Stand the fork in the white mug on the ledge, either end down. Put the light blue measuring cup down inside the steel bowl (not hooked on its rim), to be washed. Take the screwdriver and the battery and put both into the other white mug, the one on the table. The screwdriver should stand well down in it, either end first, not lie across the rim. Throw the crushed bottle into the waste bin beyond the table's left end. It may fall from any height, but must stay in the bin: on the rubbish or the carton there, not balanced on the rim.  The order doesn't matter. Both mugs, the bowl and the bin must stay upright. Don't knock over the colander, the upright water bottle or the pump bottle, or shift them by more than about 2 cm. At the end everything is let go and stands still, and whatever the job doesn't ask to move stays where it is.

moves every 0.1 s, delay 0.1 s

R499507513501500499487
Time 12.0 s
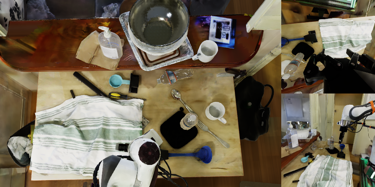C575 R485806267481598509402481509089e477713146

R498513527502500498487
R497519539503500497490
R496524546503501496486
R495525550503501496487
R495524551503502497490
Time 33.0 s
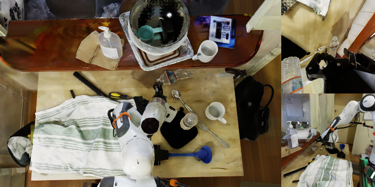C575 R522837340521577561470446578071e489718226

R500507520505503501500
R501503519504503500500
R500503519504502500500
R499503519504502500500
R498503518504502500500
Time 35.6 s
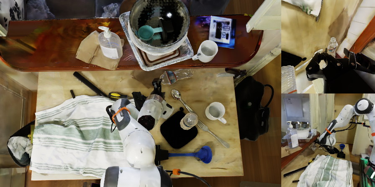C575 R521842346523573564474441577071e492725234

R513540534
R513536530
R510528525
R508522523
R507519522
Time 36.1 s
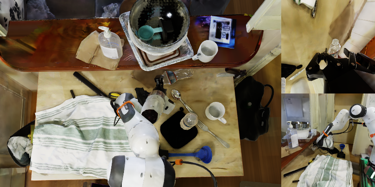C575 R524852353523574563476441577071e495733242

R505516520
R505515516
R503511512
R502508509
R501505507
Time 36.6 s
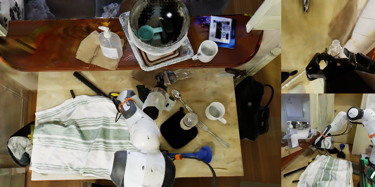C575 R526856358523574564476441577071e496738246

R501504505
R501504504500498499460
R501505504500498499460
R501505503500499499460e496503503
R501504502500500500460e495502503
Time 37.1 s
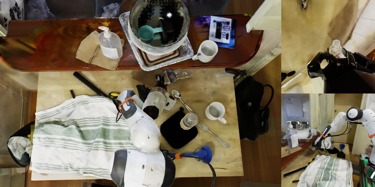C575 R526856359523573564474441577054e496739246

R500503501500501501460
R498504499499501502460
R498503498499501502460
R498503498499500502460
R498503498
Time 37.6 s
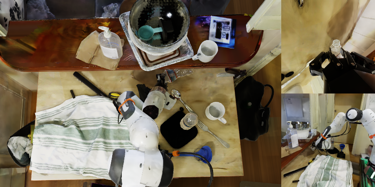C575 R526856360524573565474441576043e495739247

R498503498
R498503498
R498503498
R496494488
R493485478
R489473460
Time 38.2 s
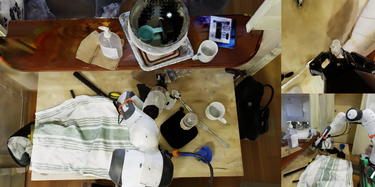C575 R526856360523573565474441576043e495738246

R485461444
R486457443
R488455448
R492464462
R496472475502500498490
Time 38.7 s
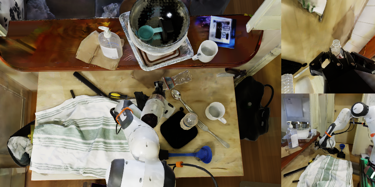C575 R522850346521575563476442578043e495729238

R498480485502500497490
R500483491503500497490
R500484494503500498490
R501484496503500498490
R500485496
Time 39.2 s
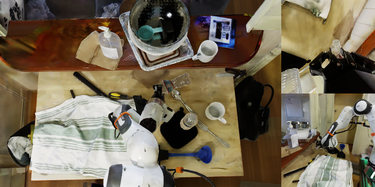C575 R521847342522575563475442578043e494725234

R501489497
R500493498
R500498499
hold
R500502501
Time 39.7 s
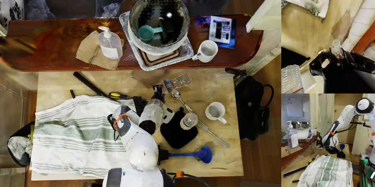C575 R521843341523573564474441577042e493723232

R501502502
R501502502
R501502502
R501502502
R500502502
R500502502
R500502502
R487497497496500504490
R474492491492499507490
R462487486488498511490
R459479484487497511490
R464475487490497509490
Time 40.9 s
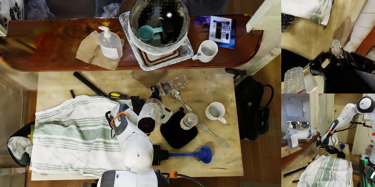C575 R516845339518580558478446581042e488721230

R463474486491497510490
R471481486493498508490
R467484481490499510490
R463485477488498511490
R457482474485497513490
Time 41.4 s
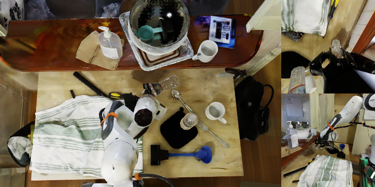C575 R505838336508587549479454586042e475714222

R452479473485496513490
R450477473486495512490
R450476474487495511490
R450478476489494509490
R450479478491494506490
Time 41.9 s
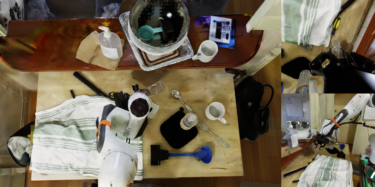C575 R489834329495595532478468592042e475710212

R450481480492494504490
R448483481494494502490
R447484481495493500490
R447485480496493499490
R447486478497493499490
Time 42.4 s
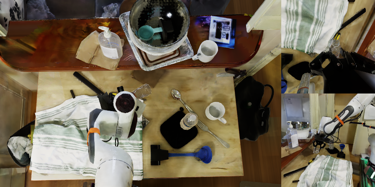C575 R472829323492597523470475592041e475708207

R448487477497493498490
R450487476497493498490
R450487476498493498490
R451488475498493498490
R451488475498493497490
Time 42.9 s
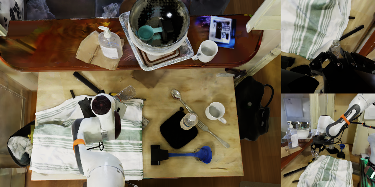C575 R454827318494598520460479589041e475707203

R452489474497492497490
R452490474497492497490
R453490475498493496490
R454490476498493496490
R453490476498493496490
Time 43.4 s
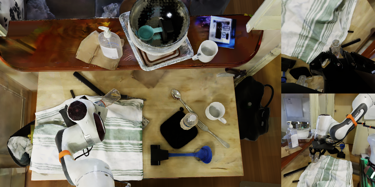C575 R436826310498598518450483585041e473706200

R454490477498493496490
R454491478498493495490
R454491478498493495490
R454492479499493495490
R454494479499493494490
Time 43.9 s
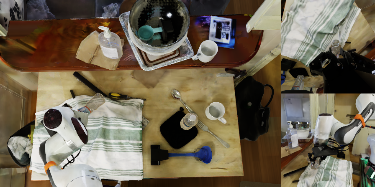C575 R419825302502599517440487579041e470706199

R454496480499493494490
R453498481499493494490
R452500481499493494490
R452501481499493493490
R452501481499493493490
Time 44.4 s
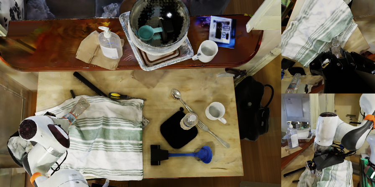C575 R403824294506598518431491572041e466707199

R452501481499493493490
R452502481499493494490
R453502481499493494490
R453503480500493493490
R452503479500493493490
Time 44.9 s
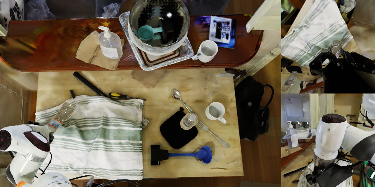C575 R387825286511598519424496565041e459709201

R452503479500493493490
R452504478500493493490
R452505479500493493490
R452506479501493493490
R451508479501493494490
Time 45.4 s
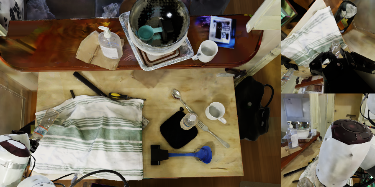C575 R371827278516596522417501556041e450712203

R451509479501494494490
R451510479501494494490
R452512481501495494490
R451515482501495494490
R451517482500495495490
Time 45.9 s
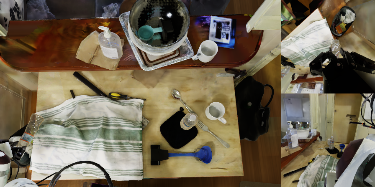C575 R355830270519595526413505548041e441717206

R452520484500496495490
R500500500500500500490
R500500500
R507496500
R506496498
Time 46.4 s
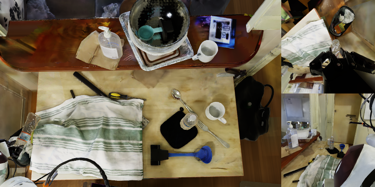C575 R353832272519594527412504548040e438718207

R505496496
R503496494
R503496493
R502496493
R494501503500492504490
R485505512500485509490
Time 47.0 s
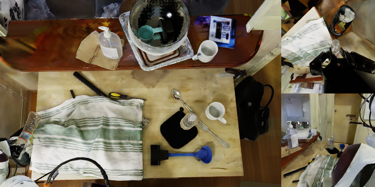C575 R353832273519595527413504548040e439719208

R477514520499481512490
R475521524497480512490
R473529521495484510490
R469537516493487508490
R465542511491490508490
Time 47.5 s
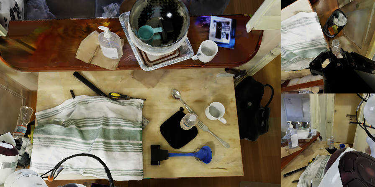C575 R347837280501596528405492531040e439720212

R462546507490493506490
R462547506489496505490
R462548505489498504490
R463549503490501503490
R465550501491503503490
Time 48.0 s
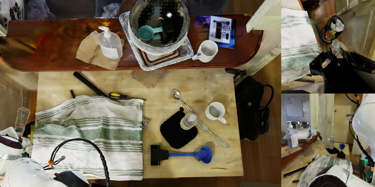C575 R338852281495598518404491526040e432730220

R467551499491504502490
R470552496492505501490
R472552495494507500490
R473552493495508499490
R475552492496510499490
